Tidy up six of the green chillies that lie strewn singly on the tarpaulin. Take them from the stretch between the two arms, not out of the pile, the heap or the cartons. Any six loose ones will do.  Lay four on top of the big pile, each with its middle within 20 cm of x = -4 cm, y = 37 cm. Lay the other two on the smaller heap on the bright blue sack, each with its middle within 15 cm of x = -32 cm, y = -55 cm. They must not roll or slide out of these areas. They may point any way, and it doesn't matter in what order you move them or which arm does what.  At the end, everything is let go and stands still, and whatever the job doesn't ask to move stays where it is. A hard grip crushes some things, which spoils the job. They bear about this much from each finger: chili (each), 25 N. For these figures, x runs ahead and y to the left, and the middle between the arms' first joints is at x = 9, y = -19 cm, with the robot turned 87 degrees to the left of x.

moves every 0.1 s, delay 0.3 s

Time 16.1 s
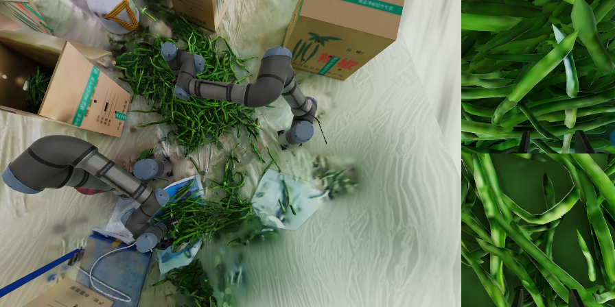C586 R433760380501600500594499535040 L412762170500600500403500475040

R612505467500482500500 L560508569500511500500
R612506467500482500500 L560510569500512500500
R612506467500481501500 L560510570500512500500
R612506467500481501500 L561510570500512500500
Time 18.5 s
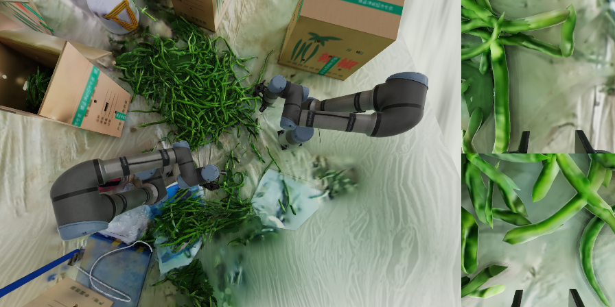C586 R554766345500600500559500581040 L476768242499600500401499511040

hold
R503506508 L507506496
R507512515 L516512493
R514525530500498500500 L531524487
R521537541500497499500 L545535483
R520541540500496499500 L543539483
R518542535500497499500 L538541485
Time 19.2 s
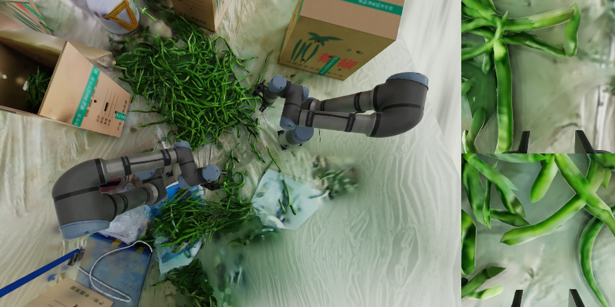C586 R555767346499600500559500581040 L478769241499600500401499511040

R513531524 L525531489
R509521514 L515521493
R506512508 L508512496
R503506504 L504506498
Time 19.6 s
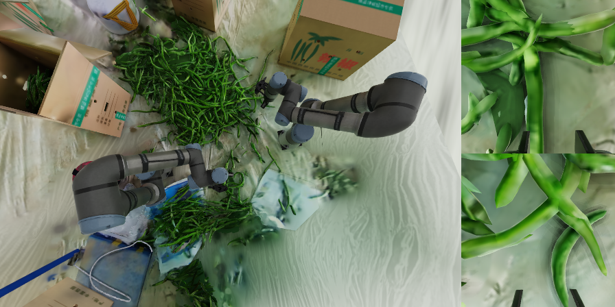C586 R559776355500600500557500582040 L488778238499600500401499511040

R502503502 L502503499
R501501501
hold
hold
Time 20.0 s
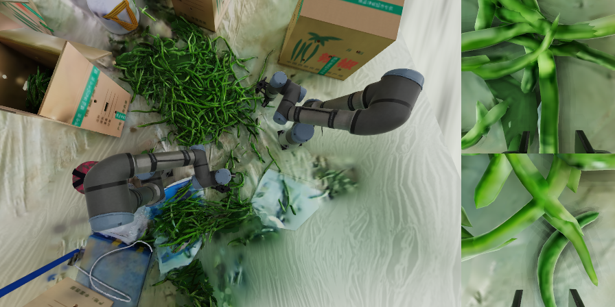C586 R560779357500600500556500583040 L491782236499600500401499511040

hold
hold
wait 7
R500504500 L499504500
R500509500500499501500 L499507500
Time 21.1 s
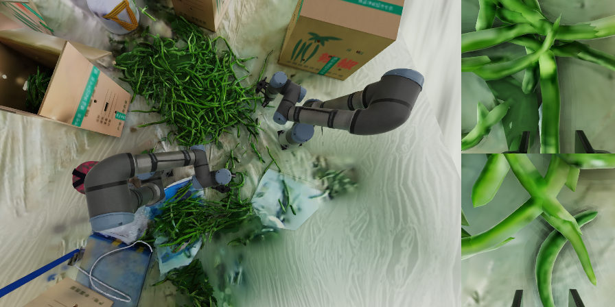C586 R561780358501600500556500583040 L491782236499600500401499511040

R500515500500498501500 L500512500500501500500
R501521500500497500500 L500517500
R501522500500497500500 L501520500500502500500
R501522500500497500500 L501522500
R501516500500498500475 L501521500500502500500
R501511499500498500475 L501519499
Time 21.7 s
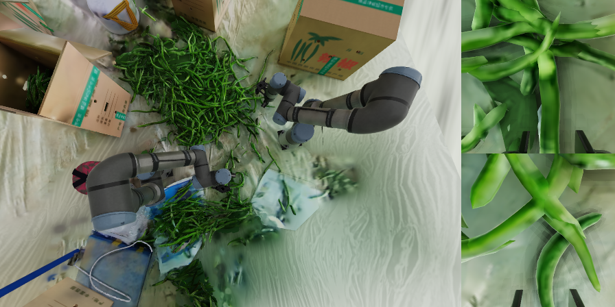C586 R560782358500600500555500583040 L491784236499600500401499512040

R501507499500499500475 L500514499500502500475
R501504499 L500509499500501500475
R501503500500500500482 L500506499500501500475
R501502500 L500504500
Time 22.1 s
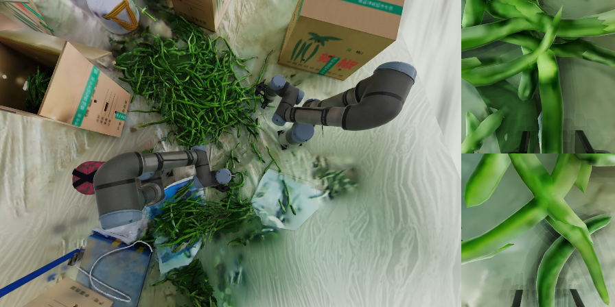C586 R560786358500600501554500584037 L491789236499600500401499513040

R501502500 L500502500500500500489
R501502500 L500502500
R502499493
R503497486
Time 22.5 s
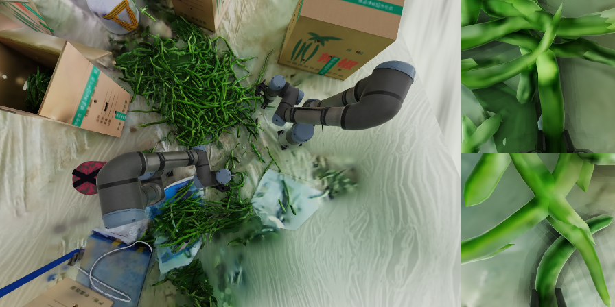C586 R560787358499600501553500585015 L491790236499600500401499514016

R503492479 L500495500
R504487474 L500489500
R502472478 L500473500
R502460484 L501457500
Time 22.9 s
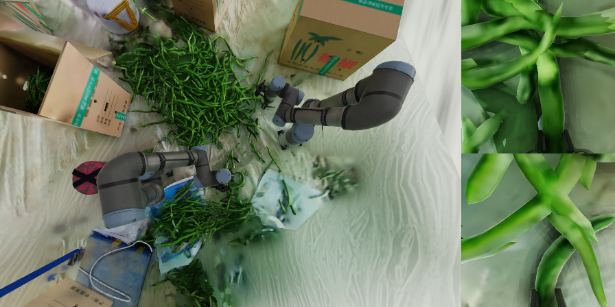C586 R561787356499600501553500585015 L491791236500600500401500514016

R501452490 L501449500
R500447495 L501446500
R500456498 L501455500
R500465499 L500465500
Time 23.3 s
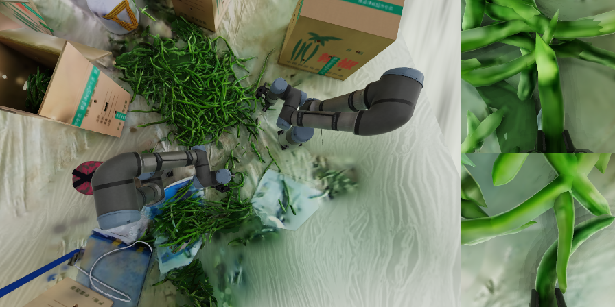C586 R561782351500600500553500585015 L491786236499600500401499514016

R500477499 L500477500
R500486500 L500486500
R499492500 L501492500
R499495500 L501496500
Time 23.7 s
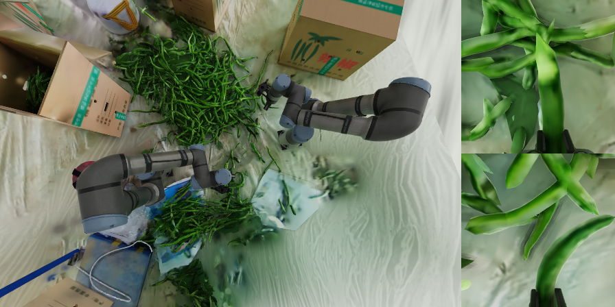C586 R561772350500600500553500585015 L491775236499600500401499514016

R499496500 L501498500
R499497500
R499498500
hold
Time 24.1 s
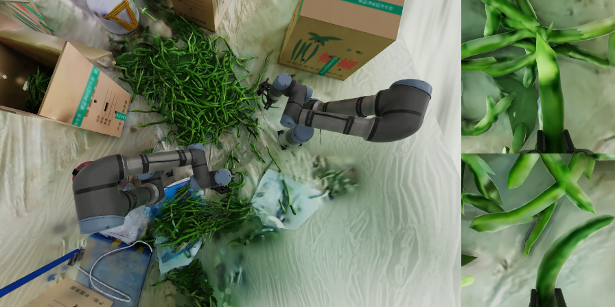C586 R562769350500600500553500585015 L491772236499600500401499514016

hold
hold
hold
hold
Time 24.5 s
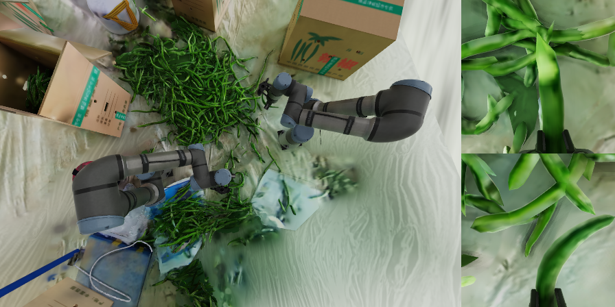C586 R561769350500600501553500585015 L491772236499600500401499514016

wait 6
R490499503 L495498495
R480498505500501499500 L489497490
R455496511500504499500 L477494478500498500500
R433493517500507500500 L466491468500496499500
R412491522500511500500 L453488456500493499500
R398490525500514500500 L444487447500491499500
R390490527500517500500 L437485441500490500500
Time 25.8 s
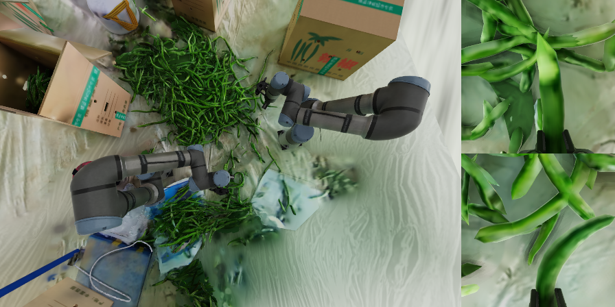C586 R557768351500600500554500584015 L488772234499600500401499513016

R385490527500518500500 L433485438500488500500
R383490528500520501500 L431484437500487500500
R382490528500521501500 L430484436500486500500
R382490528500522501500 L430484436500486500500
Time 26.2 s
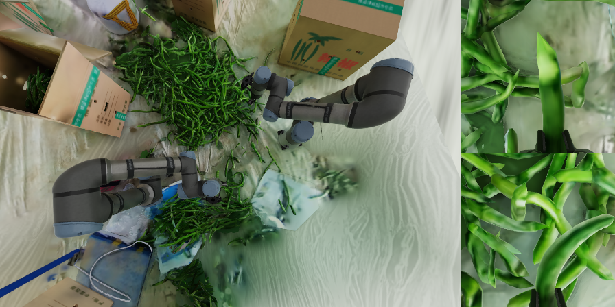C586 R534766357500600500563499578015 L476769222500600500400500507016

R382490528500523500500 L430484436500486500500
R383490528500523500500 L430484436500486500500
R383490528500523500500 L429484436500486500500
R383490528500522500500 L429485436500486500500
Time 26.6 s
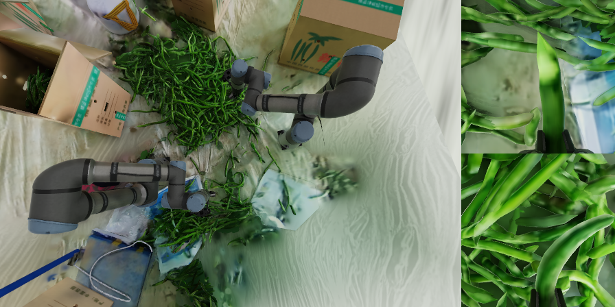C586 R506763364500600500575500566015 L460765207500600500400500496016

R383490528500521500500 L429485436500487500500
R383490528500520500500 L432493439500488500500
R383489528500519500500 L435499441500489500500
R384496527500517500500 L445515449500491500500
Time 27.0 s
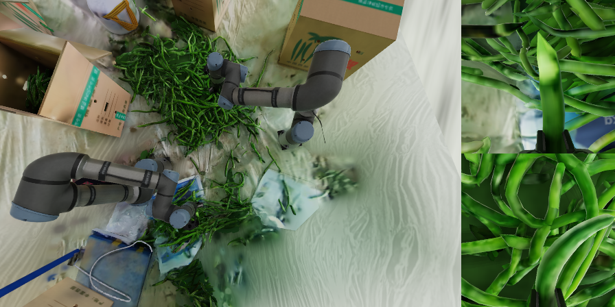C586 R478761370500600500586500550015 L443761191500600500401500484016

R386502527500515500500 L453530456500493500500
R403523523500511500500 L466546468500496500500
R420541519500508500500 L476557478
R446550513500505500500 L485555487
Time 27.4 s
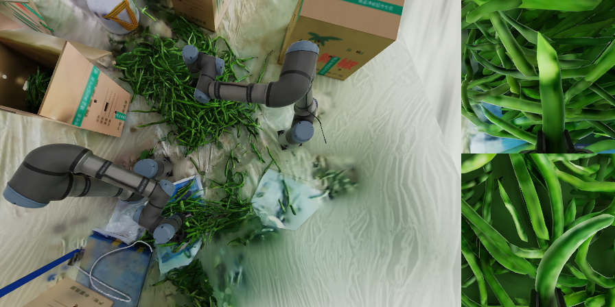C586 R450759377500600500593500536015 L428761177500600500403500475016

R467552508 L491549493
R482539504 L495534497
R491526502 L498521499
R495514501 L499511499
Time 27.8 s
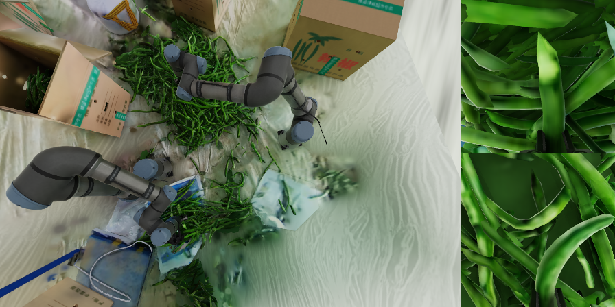C586 R430767382500600500596500529015 L421773171499600500404500473016

R498507500 L500505500
R499502500 L500502500
hold
R500498500
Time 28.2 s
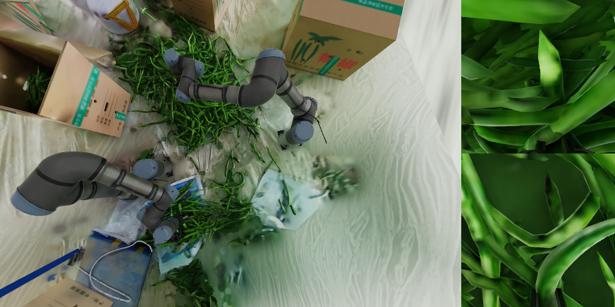C586 R427775383500600500596500528015 L420780170499600500404500473016

R500497500
R501497500
R501497500
R501498500
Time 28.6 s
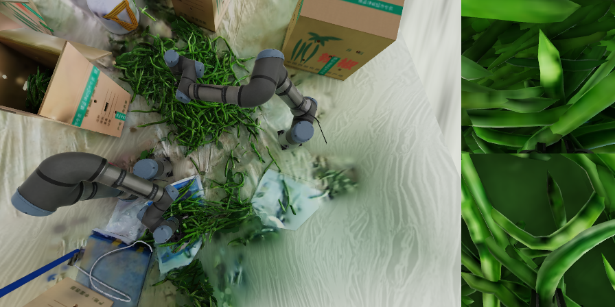C586 R427775383500600500596500528015 L420780170499600500404500473016

R500498500
R500498500
hold
hold
hold
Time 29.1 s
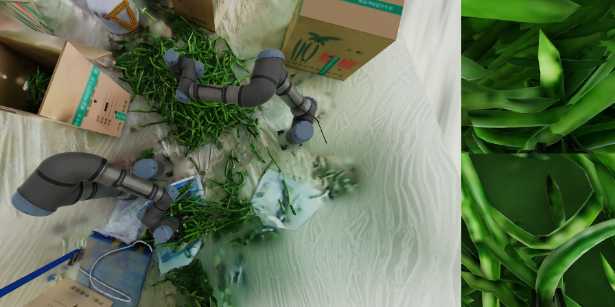C586 R427775383501600500596499528015 L420780170499600500404499473016

hold
hold
hold
R500500500500500500525 L500500499500500499524
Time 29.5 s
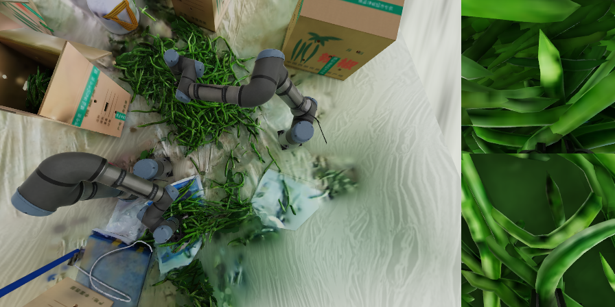C586 R427775383500600500596500528015 L420780170499600500404499473016

R500500500500500500525 L500499499500500499524
R500493500500500500525 L500489499500500500524
R500486500500500500525 L500479499500500500524
R506471498500500500518 L506458505500499500511
R510457496 L512440511
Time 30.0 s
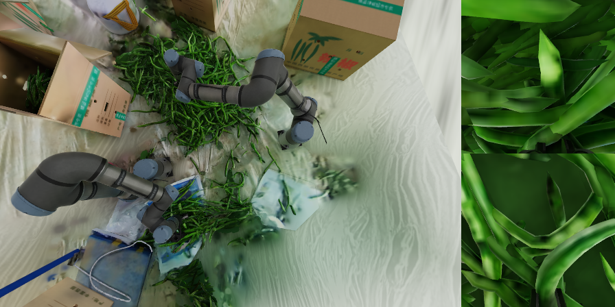C586 R427775383500600500596500528019 L420780170500600500404500472022

R527454491500499500500 L530437527500498500500
R542455486500498500500 L546440542500497500500
R561467480500497500500 L562458556500496500500
R574478476500496500500 L573475567500495500500
